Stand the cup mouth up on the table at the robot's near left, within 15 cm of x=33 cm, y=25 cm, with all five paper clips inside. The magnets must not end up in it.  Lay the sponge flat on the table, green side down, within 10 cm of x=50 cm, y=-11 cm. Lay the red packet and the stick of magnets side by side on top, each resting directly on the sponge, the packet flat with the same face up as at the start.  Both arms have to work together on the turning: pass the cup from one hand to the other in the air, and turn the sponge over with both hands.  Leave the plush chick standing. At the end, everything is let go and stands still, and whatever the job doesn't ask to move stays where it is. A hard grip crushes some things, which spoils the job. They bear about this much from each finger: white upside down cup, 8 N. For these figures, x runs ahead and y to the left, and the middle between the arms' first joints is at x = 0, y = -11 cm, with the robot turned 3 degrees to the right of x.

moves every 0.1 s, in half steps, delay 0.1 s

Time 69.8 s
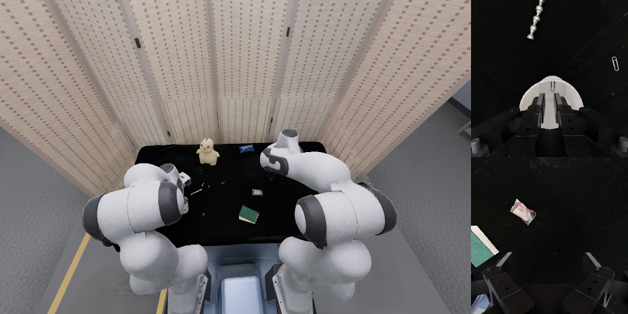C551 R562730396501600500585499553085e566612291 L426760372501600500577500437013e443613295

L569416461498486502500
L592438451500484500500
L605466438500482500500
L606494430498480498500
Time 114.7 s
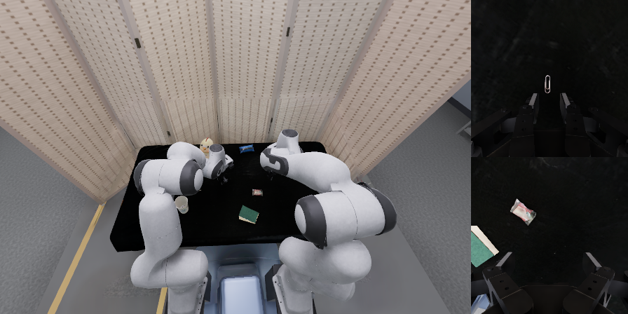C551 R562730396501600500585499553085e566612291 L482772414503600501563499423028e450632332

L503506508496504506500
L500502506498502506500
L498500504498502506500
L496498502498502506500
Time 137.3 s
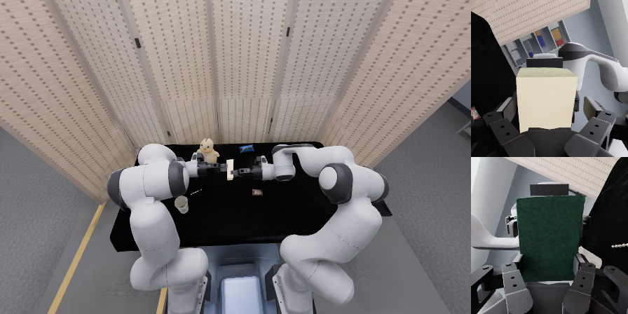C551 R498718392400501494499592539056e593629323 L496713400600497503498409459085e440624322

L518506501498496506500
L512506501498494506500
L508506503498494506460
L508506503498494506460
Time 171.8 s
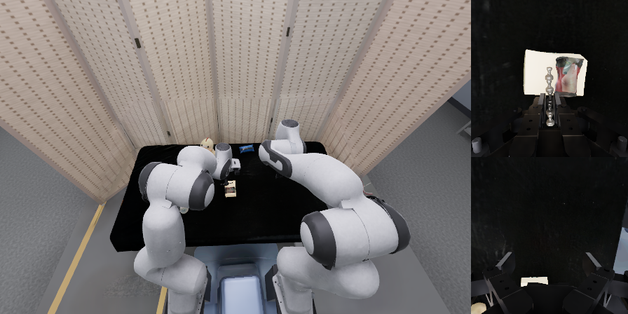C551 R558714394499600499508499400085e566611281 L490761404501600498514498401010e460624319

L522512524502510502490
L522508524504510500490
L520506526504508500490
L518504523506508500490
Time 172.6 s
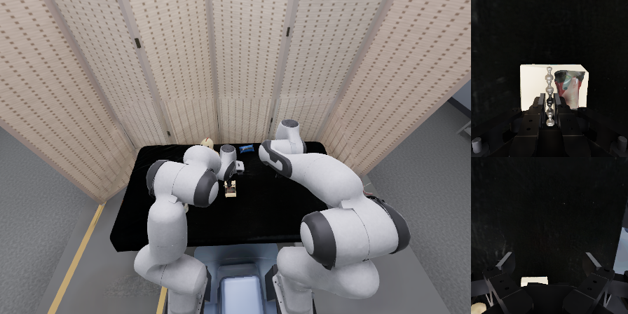C551 R558714394499600499508499400085e566611281 L495766404500600496509496401010e463627324

L506494523506506498490
L504492522506504498490
L504492522506504498490
L505492518504504500490
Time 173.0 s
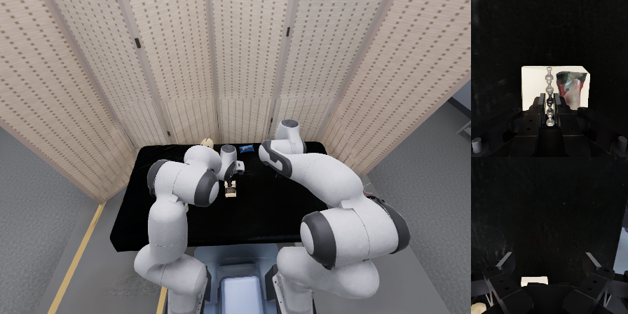C551 R558714394499600499508499400085e566611281 L495767405500600497509497400010e463627324

L501496512
L499498508
hold
hold
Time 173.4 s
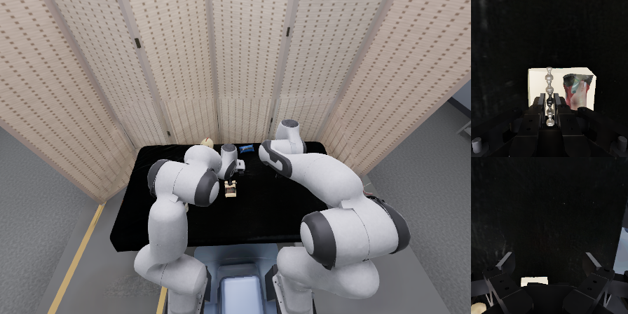C551 R558714394499600499508499400085e566611281 L496766407500600499508499400010e463628324

hold
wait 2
L498506504
L497512508502500500490
L497518508
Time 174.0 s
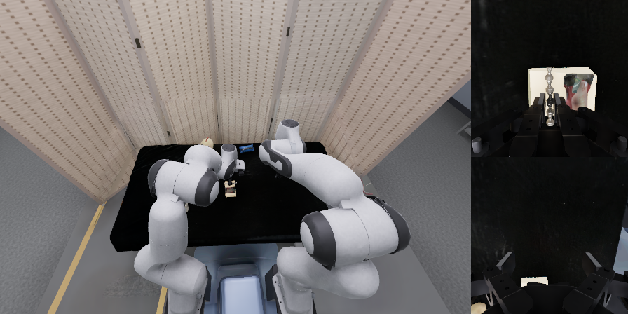C551 R558714394499600499508499400085e566611281 L496766407500600499507499400010e463628325

L499522508
L500518506
L502510506
L502504504
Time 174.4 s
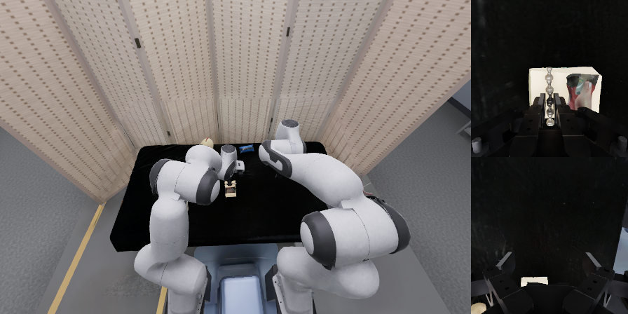C551 R558714394499600499508499400085e566611281 L495769408500600499507499400010e464629326

hold
L500500502502500500514
L500500502500500500511
L500502502500500500511
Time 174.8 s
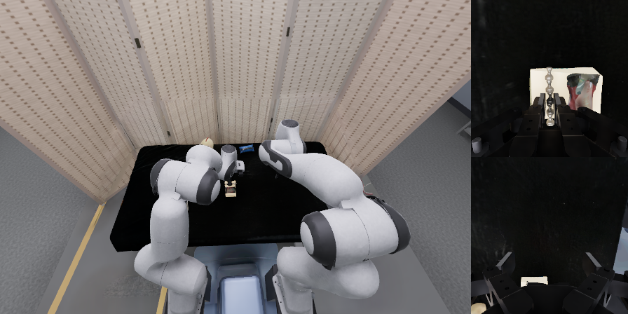C551 R558714393499600499508499400085e566611281 L495769408500600499507499400014e464630326

hold
L500478500
L500454500
L492416495
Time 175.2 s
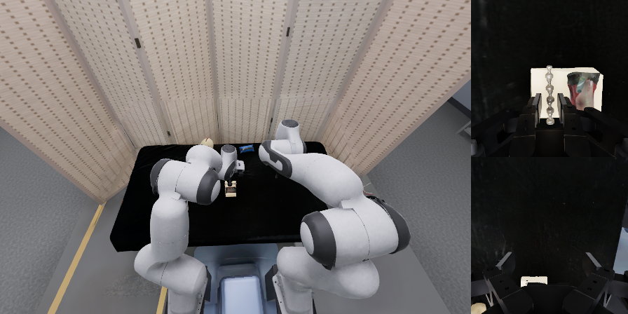C551 R558714394499600499508499400085e566611281 L496769409500600500507500400022e464629326

L483382485
L466358469498500500540
L451346458498500500540
L440348445496500500540
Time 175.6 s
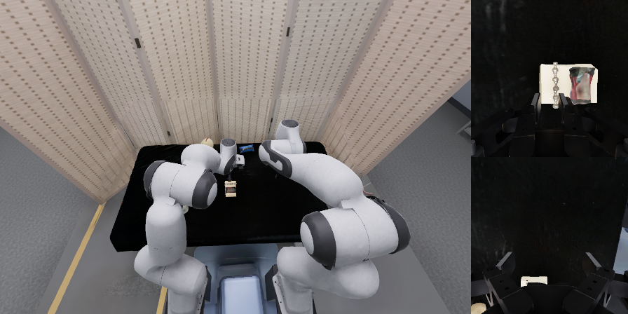C551 R558714394499600499508499400085e566611281 L495755411500600501507501400028e461624320

L435354435494500500540
L450398440494498500540
L468440449494498498536
L483476457494500498528
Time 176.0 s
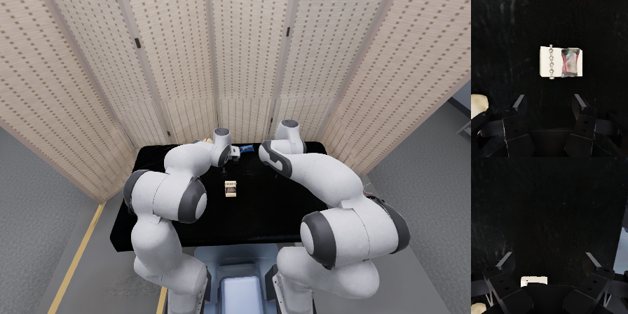C551 R558714394499600499508499400085e566611281 L487736408499600502507502400061e456617307

L493496463494500498519
L494502467494500498511
L496498472494498498500
L498494476
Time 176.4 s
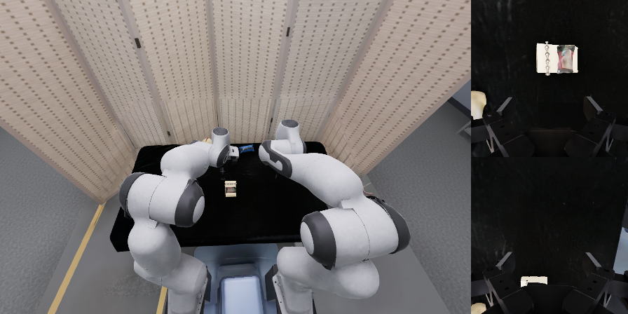C551 R558714394499600499508499400085e566611281 L486735406499600501506501400085e455616305

L497490482
L499490488
L500494494
hold
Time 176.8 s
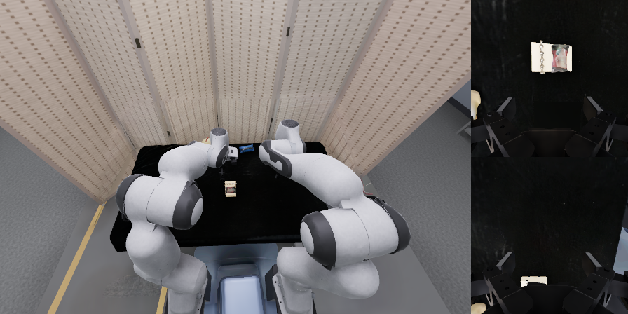C551 R558714394499600499508499400085e566611281 L485734403500600500507500400085e454615303

L504502500
L502504502
L502504504
L500504504
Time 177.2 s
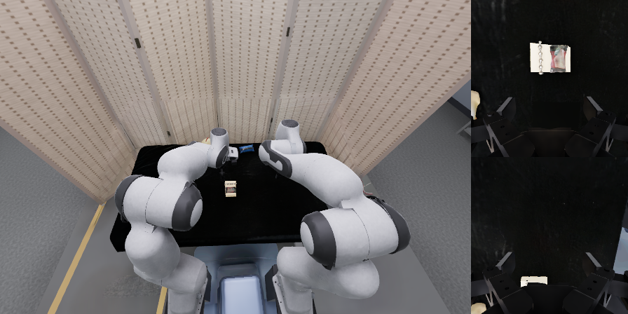C551 R558714394499600499508499400085e566611281 L486734402500600499507499400085e454615302

L500504504
L502504504
L502504504
L502504504
L502504504
L502502504
L502502504
L502500504
L502500506
L502498506
L502498504
L502498504
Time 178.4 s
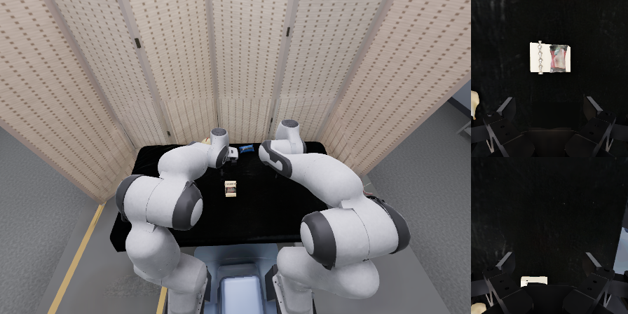C551 R558714394499600499508499400085e566611281 L486734402500600499507499400085e454615303

hold
hold
hold
hold
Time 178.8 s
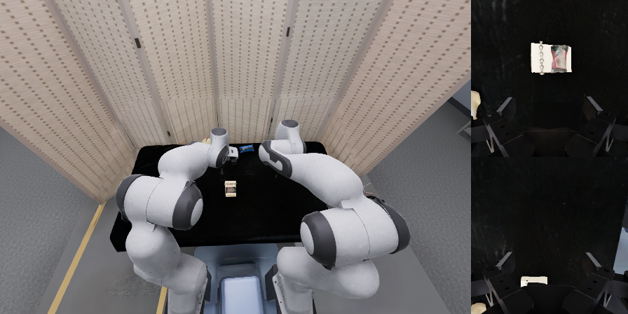C551 R558714394499600499508499400085e566611281 L486734403500600499507499400085e454615303

hold
hold
hold
hold
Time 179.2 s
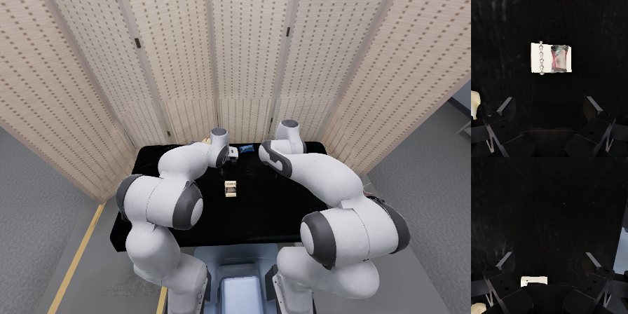C551 R558714394499600499508499400085e566611281 L486734403500600499507499400085e454615303

hold
hold
hold
hold
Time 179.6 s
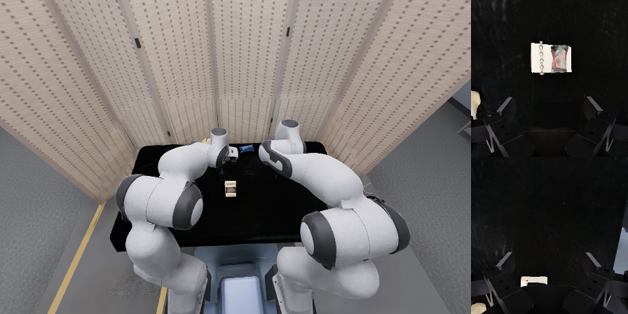C551 R558714393499600499508499400085e566611281 L486734403500600499507499400085e454615303

hold
hold
hold
hold
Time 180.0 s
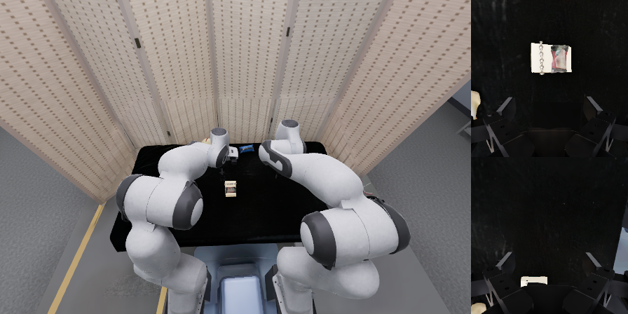C551 R558714393499600499508499400085e566611281 L486734403500600499507499400085e454615303

done
